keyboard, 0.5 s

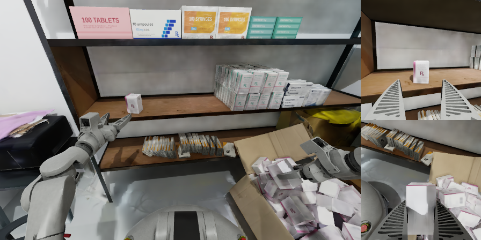R 456 506 429, -15 83 54, 91 -11 40, 66. L -292 324 611, 11 1 99, 99 -2 -11, 99. Base. Camera 387, 0 49 87, 100 0 0

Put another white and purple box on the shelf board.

R> a120 r63 w54 i13 q1 j8 x3 L> z2
